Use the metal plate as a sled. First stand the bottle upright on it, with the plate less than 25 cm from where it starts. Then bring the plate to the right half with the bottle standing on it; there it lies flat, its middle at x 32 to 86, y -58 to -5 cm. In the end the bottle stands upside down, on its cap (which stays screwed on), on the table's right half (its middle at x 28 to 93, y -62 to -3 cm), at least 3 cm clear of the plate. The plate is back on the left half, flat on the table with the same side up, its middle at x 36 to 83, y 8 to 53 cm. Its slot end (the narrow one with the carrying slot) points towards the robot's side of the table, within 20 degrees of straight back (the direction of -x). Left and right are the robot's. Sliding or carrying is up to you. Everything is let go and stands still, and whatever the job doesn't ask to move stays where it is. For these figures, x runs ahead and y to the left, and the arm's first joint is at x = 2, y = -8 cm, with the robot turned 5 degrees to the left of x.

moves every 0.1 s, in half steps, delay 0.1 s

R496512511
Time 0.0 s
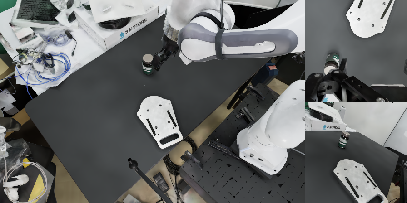C563 R510674378482598503434490425084e620583313

R493522522500502498500
R487538540499502496500
R484540547499502496500
R483542549499504496500
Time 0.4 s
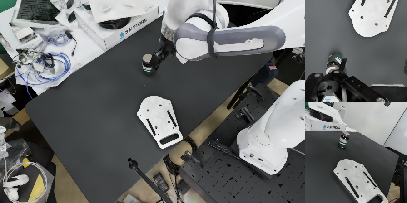C563 R508679383484599502433491427084e615582316

R484542547501504496500
R484542547501502496500
R484542547501502496500
R485542549499504496500
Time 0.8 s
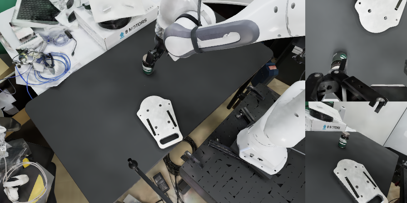C563 R505689392487599502431493428084e605582325

R484542547499504496500
R484542547499502496500
R484542547501502496500
R482542547499502496500
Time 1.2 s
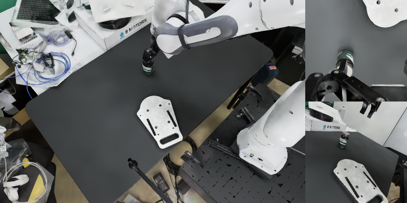C563 R502699403490600502429495430084e595585335

R485542549499504494500
R485542549499504494500
R484542547
R484542545499502496500
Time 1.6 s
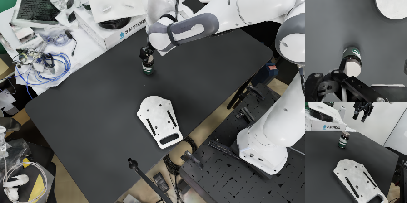C563 R499707412494600501427496432084e587589343

R485542549501504496500
R483542549499504494500
R484542547
R490522527
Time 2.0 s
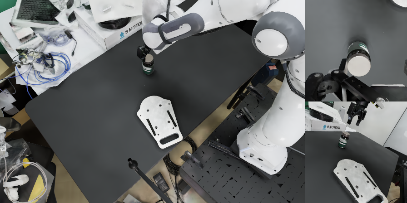C563 R496718422497600500425498434084e579596352

R493518524502502498500
R491518523501504496500
R488528529
R492520520
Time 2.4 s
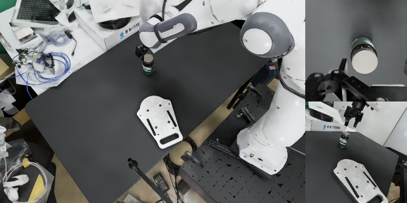C563 R495722427498600501424499435084e575599356

R495508513
R497506513
R495512515500500498500
R495514513
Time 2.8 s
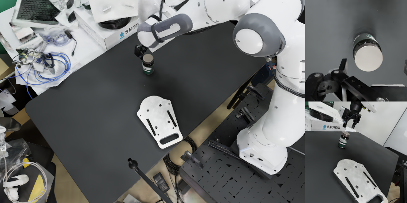C563 R494724430499600501424500435084e573602358

R494508512
R496508511500502498500
R498510511
R496508511
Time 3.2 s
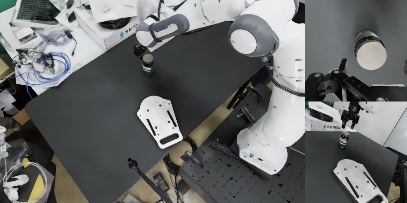C563 R493727432500600500423500436084e571605360

R497504507
R498500502
hold
hold
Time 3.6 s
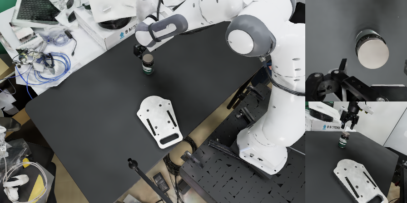C563 R493728433500600500423500436084e570606361

R503506497
R505512495
R505522495
R502526498
R500526498
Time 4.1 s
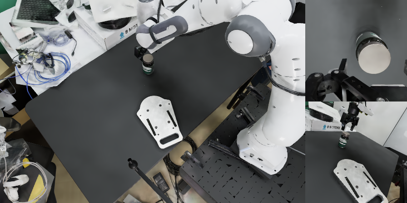C563 R494731432500600500423500436084e570606361

R500520500
R500516500
R500508500
R500510500
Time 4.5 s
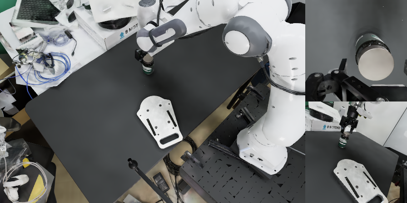C563 R494735432500600500423500436084e569608363

R500510500
R498516502
R498514502
R498506502
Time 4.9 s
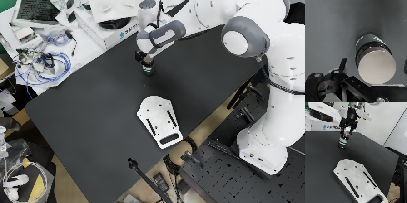C563 R494737432500600500423500436084e568609363

hold
hold
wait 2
R500500500500500500460
R500498500500500500460
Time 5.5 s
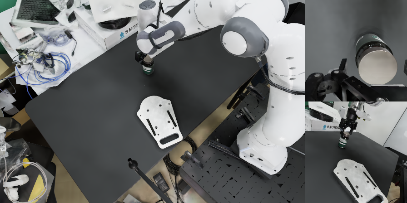C563 R494737432500600500423500436083e568609363

R500498500500500500460
R500498500500500500460
R502500500500500500460
R502500500500500498460
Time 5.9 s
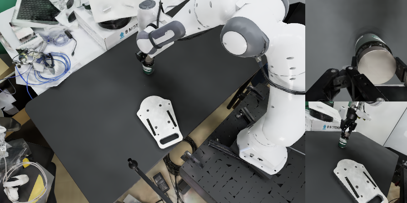C563 R493737432500600500423500436055e568609363

R502478498500502498460
R500456498500504500460
R502428481500506502490
R507418459498510500490
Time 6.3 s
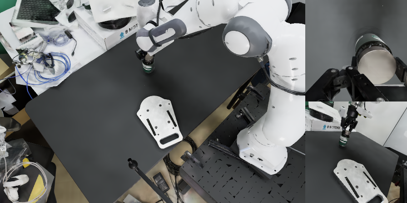C563 R494729432500600500421500438055e571606360

R508444439498510500490
R508470435500508500490
R511498434500506500490
R510498436502506502490
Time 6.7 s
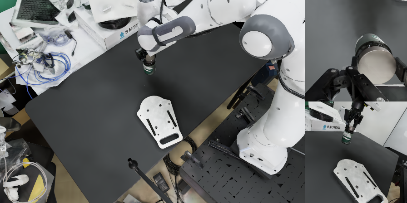C563 R495722420501600499418500443055e575598353

R510496436502506502490
R511498432500506502490
R511502432500506500490
R509500434500506502490
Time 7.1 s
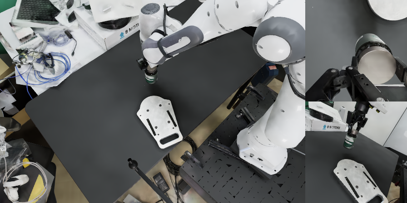C563 R498722404501600499415500447055e580593346

R508498435500506502490
R509498434
R509500434500506500490
R509500432500506500490
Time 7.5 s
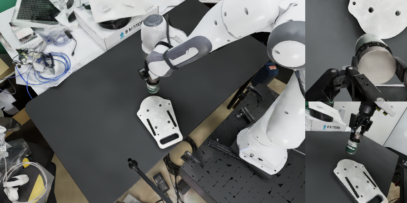C563 R500723392501600499413500450055e583590341

R509500434502506502490
R509498434502506502490
R509500434500506502490
R508502435500506500490
